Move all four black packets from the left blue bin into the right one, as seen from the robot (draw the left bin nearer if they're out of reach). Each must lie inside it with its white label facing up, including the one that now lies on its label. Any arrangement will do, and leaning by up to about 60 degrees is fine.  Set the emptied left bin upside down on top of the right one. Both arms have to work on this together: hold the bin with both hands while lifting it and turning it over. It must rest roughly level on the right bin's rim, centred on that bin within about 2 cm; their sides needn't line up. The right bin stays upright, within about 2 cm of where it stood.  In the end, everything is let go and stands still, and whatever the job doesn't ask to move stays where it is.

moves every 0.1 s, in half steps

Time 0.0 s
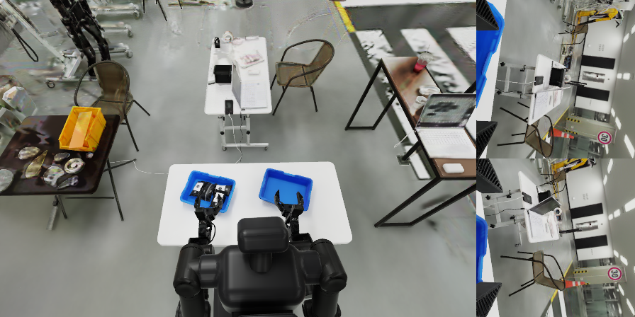C557 R557807407504512599599514494103e566780261 L449814406504516599599486498103e446782261

L506498504500504502500e498502504
L521492513505512510500e489504513
L542484528509526520500e477508527
L564482537510538530500e466510544
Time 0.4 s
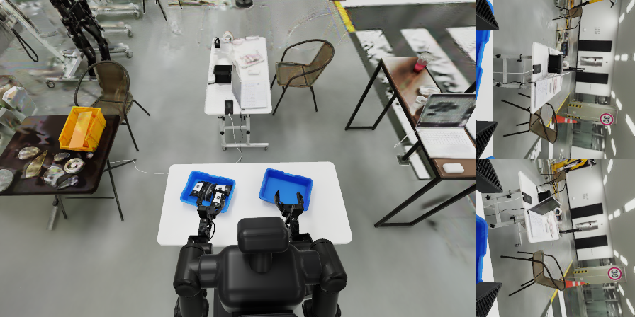C557 R557807407504512599599514494103e566780261 L455813409516513598599496484103e443783265

L574484538512548539500e457510556
L582496534513556545500e450508567
L574516528507560554500e444504575
L559536519504564564500e441498583
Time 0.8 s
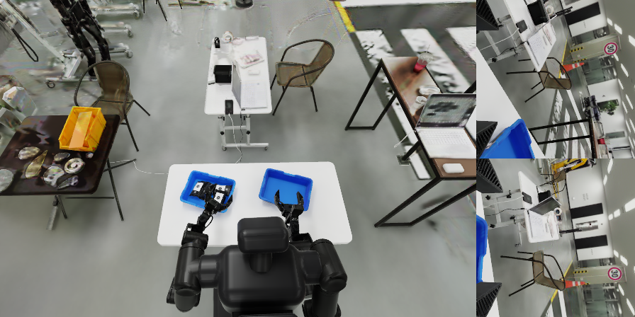C557 R557807407504512599599514494103e566780261 L471814413546518587583526450103e435784276

L529556510500562570500e437490588
L490578503492560575500e435480588
L444586497486554577500e435472588
L396584500482546579500e438466582
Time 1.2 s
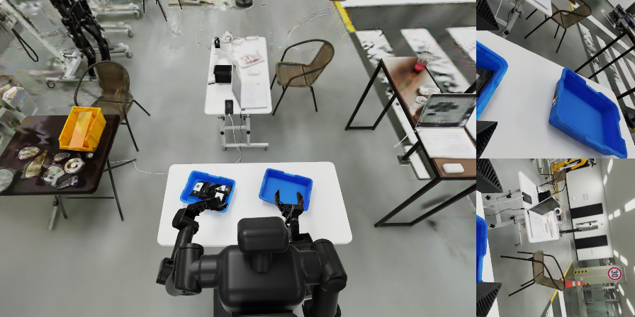C557 R557807407504512599599514494103e566780261 L468834411559559554522553418103e421780294

L358576496478538579500e442460577
L330554497476528573500e446458569
L318532496474520570500e451456559
L323510496477512561500e459458548
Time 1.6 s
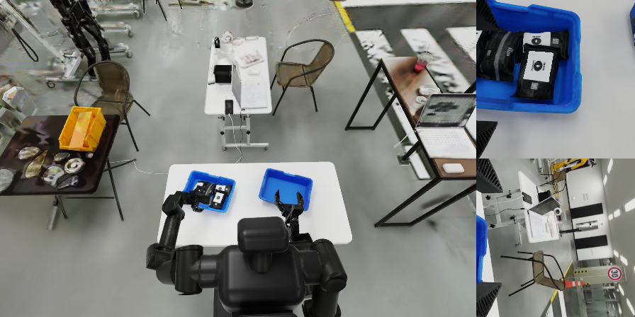C557 R557807407504512599599514494103e566780261 L438846408531590531483538409103e411773306

L347494494481506549500e468464536
L381490493484502535500e477472525
L430488498491502521500e487482517
L472492502498500508500e494492506
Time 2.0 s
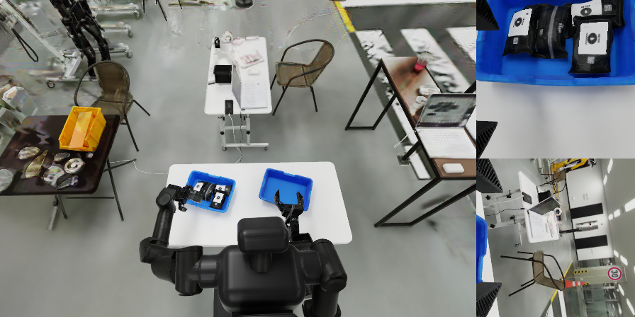C557 R557807407504512599599514494103e566780261 L413845406507598520472521406103e406768311

L494498502
hold
hold
hold
L500524502500502500460
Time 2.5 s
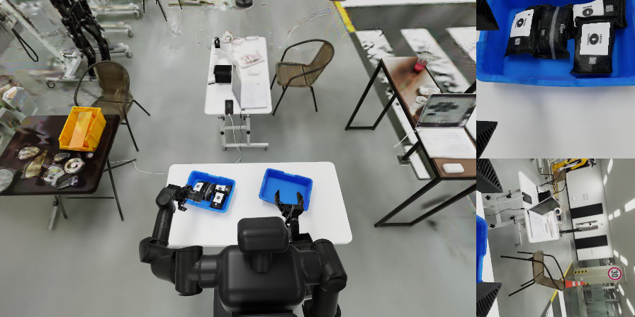C557 R557807407504512599599514494103e566780261 L413846406506598520472521406101e407768312

L500546506500502500460
L504554506498500500460
L507550510498500500464
L507550512500500500479
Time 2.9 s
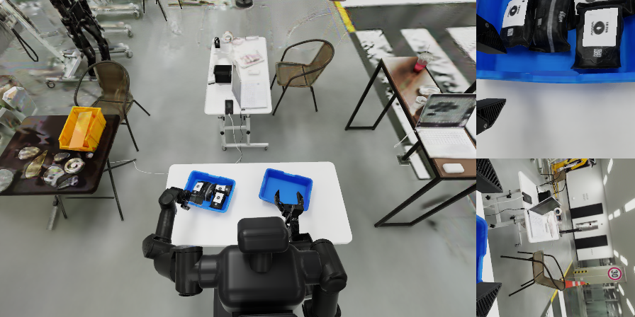C557 R557807407504512599599514494103e566780261 L413855407506598520472520406057e409768315

L505546512500500500488
L504530506
L504522508
L502524508
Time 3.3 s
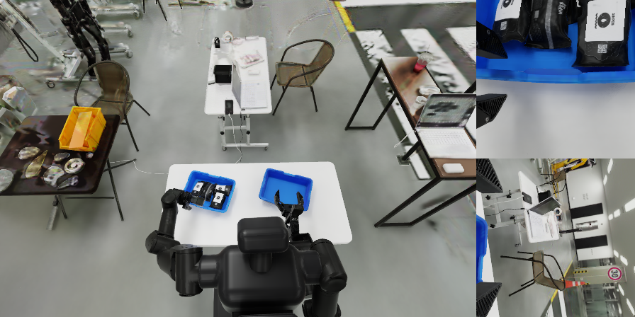C557 R557807407504512599599514494103e566780261 L413864408506598520472520406045e413768320

L504522506
L504516508
L504514508
L504512506
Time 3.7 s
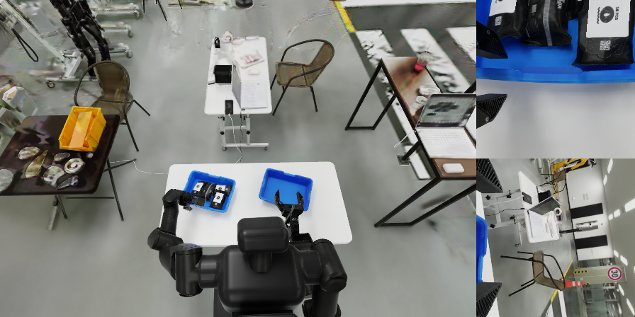C557 R557807407504512599599514494103e566780261 L413867409506598520472520406045e415767323

L504512506
L504512506
L504510506
L504504504500502500460
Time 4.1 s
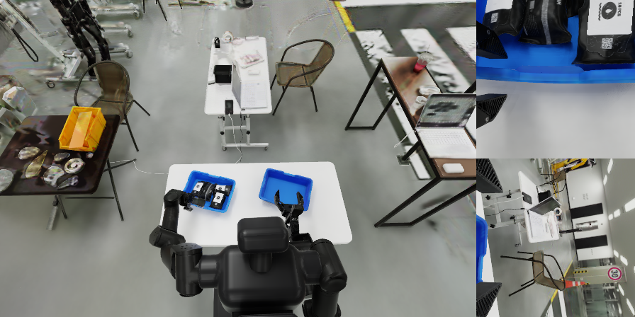C557 R557807407504512599599514494103e566780261 L413870410506598519472520406040e416766325

L502500504500502500460
L502500504502500500465
L502500502500500500484
L502500500500500498487
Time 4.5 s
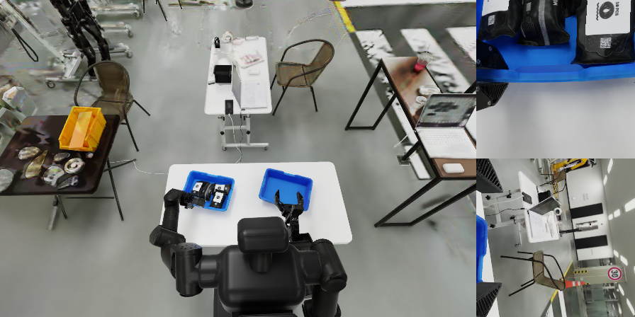C557 R557807407504512599599514494103e566780261 L414870410506598520471521407014e417766326

L502500500500500498487
L502500500500500500487
hold
hold
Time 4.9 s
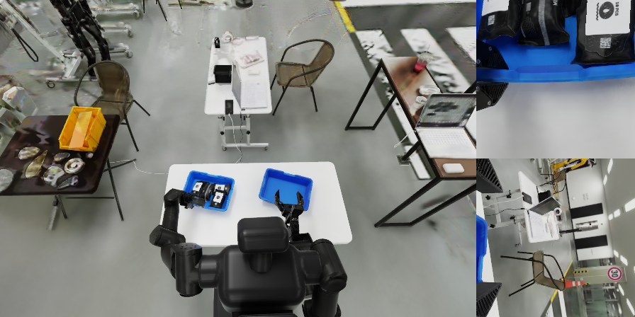C557 R557807407504512599599514494103e566780261 L414870410506598520471521406014e416766325

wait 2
L506492494
L509482487500498500490
L517484475502494500490
L522488467502492500490
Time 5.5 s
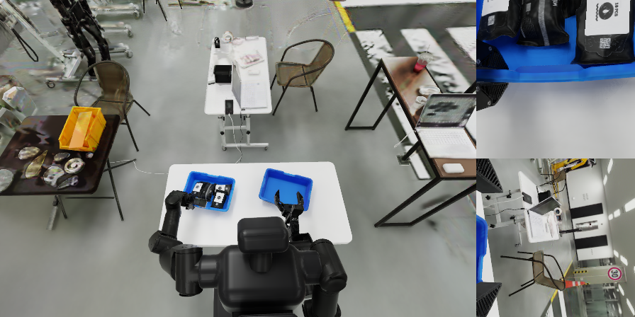C557 R557807407504512599599514494103e566780261 L416867407505598520474520406014e415770318

L531498452500494498490
L533500450500492498490
L535500450502492500490
L537500450502492500490
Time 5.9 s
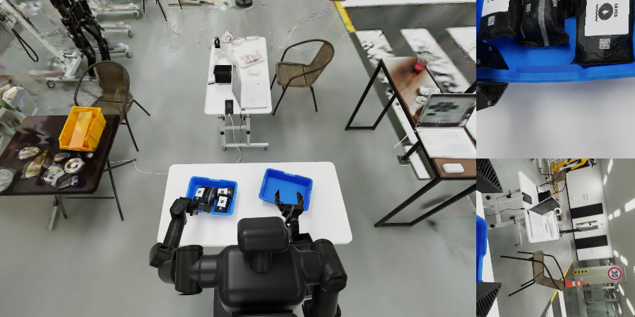C557 R557807407504512599599514494103e566780261 L423867397504598520480520404015e414775305

L539500448500492500490
L537500450500492500490
L539500452502492498490
L539500452502492498490
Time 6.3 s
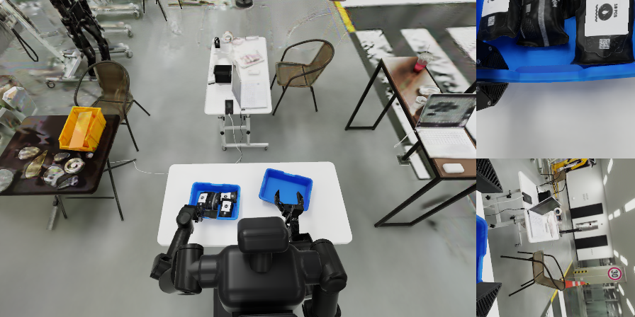C557 R557807407504512599599514494103e566780261 L430867387503598520486521403015e416778294

L537498452500492500490
L539498452500492500490
L540498454502492498490
L541498452500492498490
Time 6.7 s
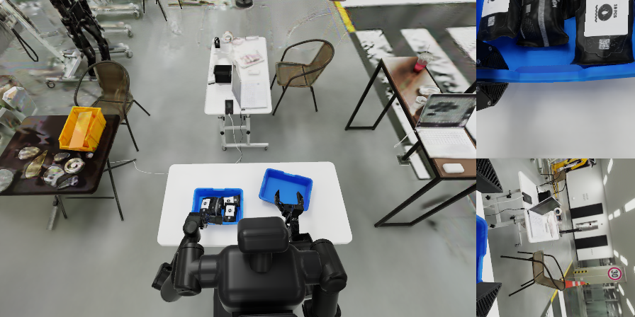C557 R557807407504512599599514494103e566780261 L437867377501598520492520402015e420780284

L539498452500492500490
L541498454502492500490
L543500452500492498490
L543500452500492498490
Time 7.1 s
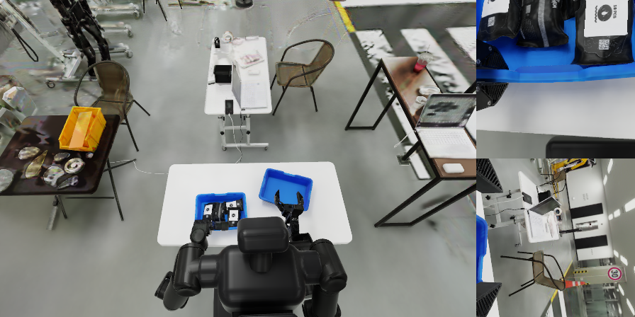C557 R557807407504512599599514494103e566780261 L445867367500598520499520402015e424781275

L541498454500492500490
L543498454500492498490
L543498452502492498490
L541498452502492500490
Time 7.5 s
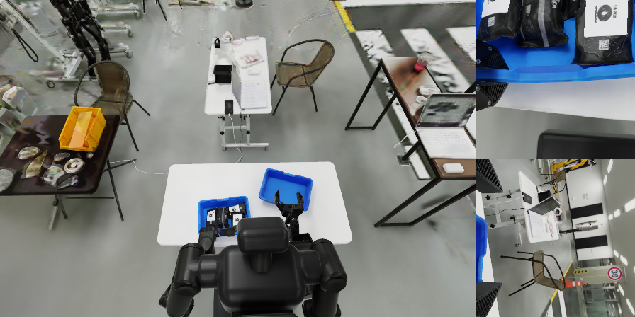C557 R557807407504512599599514494103e566780261 L452867357498598520505520402015e430781267

L543498454500492500490
L546498455500492498490e513494473
L545498453500492498490e507494476
L542496456502494500490
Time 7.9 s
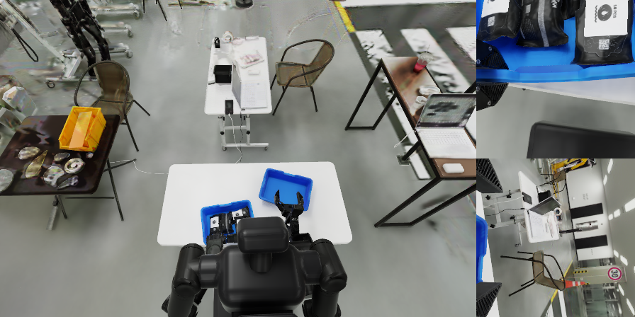C557 R557807407504512599599514494103e566780261 L460867347497598520511520403015e433780262

L538502460502494500490
L536506462502494498490
L527512472500494498490e504498494
L521516479e494502506
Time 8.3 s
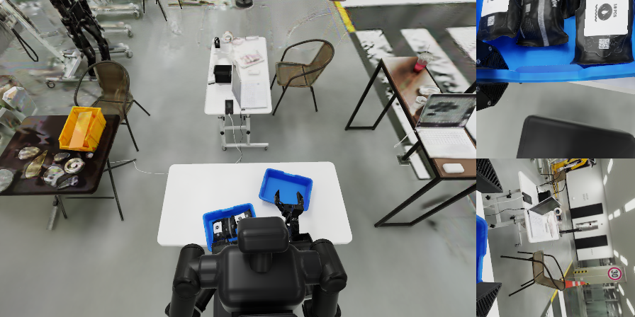C557 R557807407504512599599514494103e566780261 L466869341497598520516520403015e437780257

L508510492500500502531
L504504498500500502532
L500500500500500502526
L500500502500500500510
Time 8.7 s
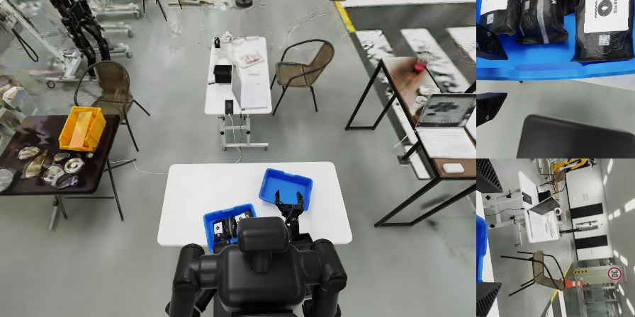C557 R557807407504512599599514494103e566780261 L467870340497598520516520403043e437780258

hold
hold
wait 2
L498462492
L495422486
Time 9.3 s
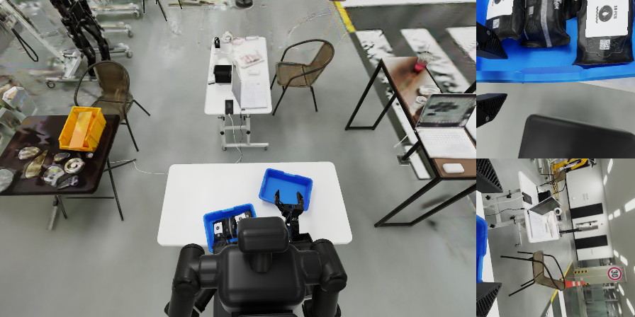C557 R557807407504512599599514494103e566780261 L466865339496598520516520403044e435779257

L477416485502490498511
L455426486500482498511
L439430489500478500518e463484490
L436430494500476500513e464486494
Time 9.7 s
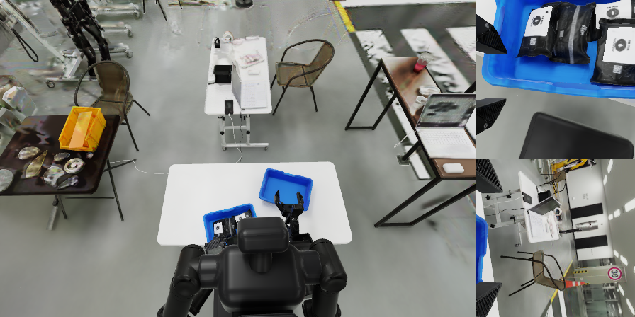C557 R557807407504512599599514494103e566780261 L457849337494598519529520407059e430776253

L436430496500478500518
L436430498502476500513
L462460496502486500509
L490488497
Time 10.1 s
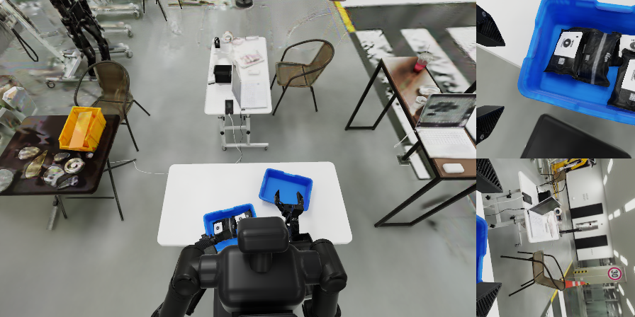C557 R557807407504512599599514494103e566780261 L447838337492598519540521411074e426774252

L502500496
hold
hold
R498504502498500502500e500500502
R490516505492504506500e500502508
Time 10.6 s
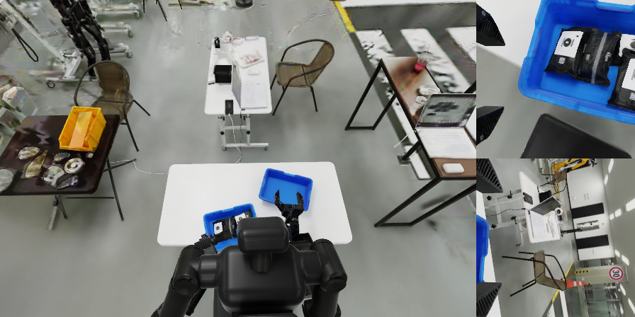C557 R557809407505514599599516493103e566781261 L447838337492598519540521411075e426774252

R476530507487506513500e503506516
R452540509481504519500e503508524
R434556506473504520500e506510530
R414568497465502520500e506510536
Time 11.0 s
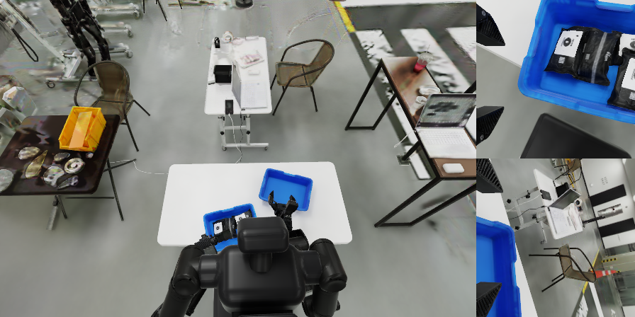C557 R548820407507533594595527484103e567782266 L447838337492598519541521411075e426774252

R393574482459496518500e506512540
R378574463455490513500e506510542
R369568441454484505500e508510544
R368560423454478499500e509508546
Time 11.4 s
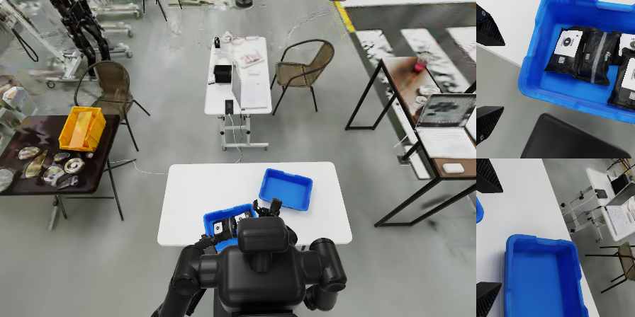C557 R524838396498564577594527480103e568784274 L447838337492598519541521411075e426774252

R377552407456472492500e509506546
R396538400461466486500e508506544
R418528396467464480500e508504540
R439518403473466479500e508502538
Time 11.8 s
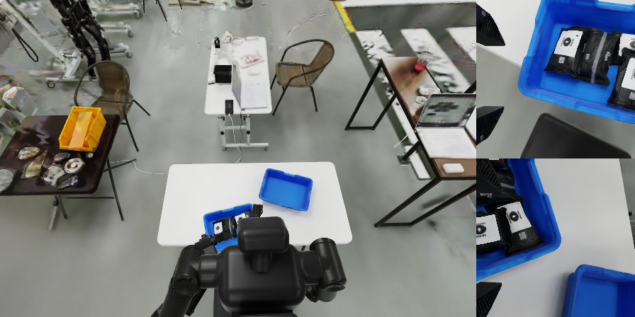C557 R504847373492585553599512496103e570785282 L447838337492598519541521411075e426774252

R455510416479468481500e506502534
R474504433485472481500e506500528
R485500453491478484500e505500520
R491500474496486492500e505500512
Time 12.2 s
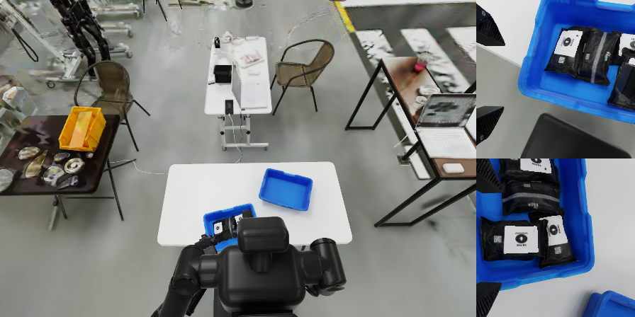C557 R499848360494591542599501513103e570785287 L447838337492598519541521411075e426774252

R497500490500494498500e502500504
hold
hold
hold
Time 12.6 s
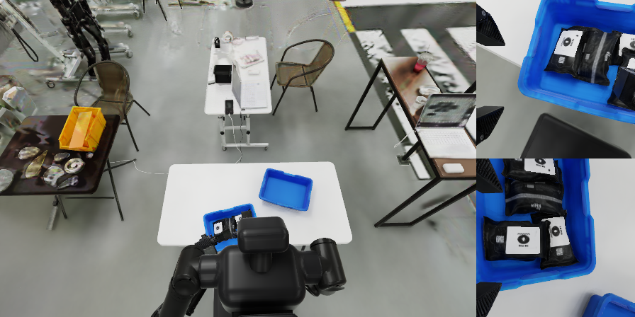C557 R499848360494590542599500514103e571785287 L447838337492598519541521411075e426774252

hold
R500522506500500496487
R501544514500502494487
R501554518500502494489
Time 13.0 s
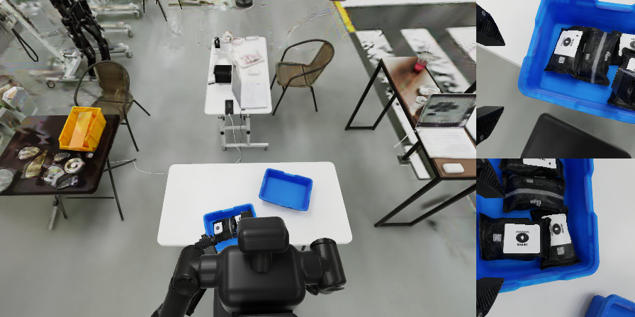C557 R500854361496591542599498514093e570785289 L447838337492598519541521411075e426774252

R499552518502502494495e496500534
R499552516e500498538
R501554518
R503554518
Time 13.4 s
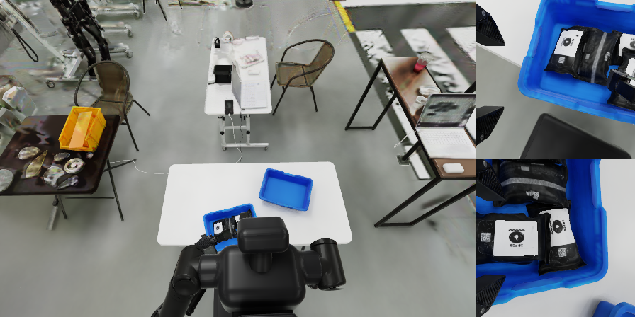C557 R499865364498590543599496513090e569785294 L447838337492598519541521411075e426774252

R501554516
R499550514e490498535
R499548514e490496537
R501542518
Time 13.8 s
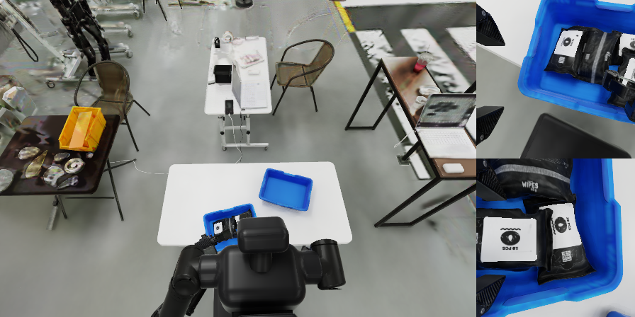C557 R499875367498590543599496513090e567785299 L447838337492598519541521411075e426774252

R501536514
R500520508500500498460
R500506504500500498460
R500500502500500498460
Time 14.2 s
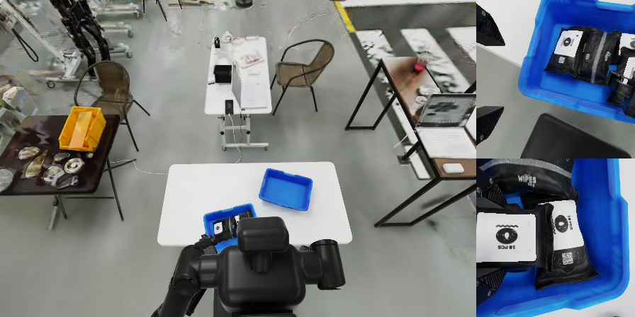C557 R499879368499590543599495513066e565784301 L447838337492598519541521411075e426774252

R500500500500500498460
R502502500500500498460
R502502500500500500460
R502502500500500500460
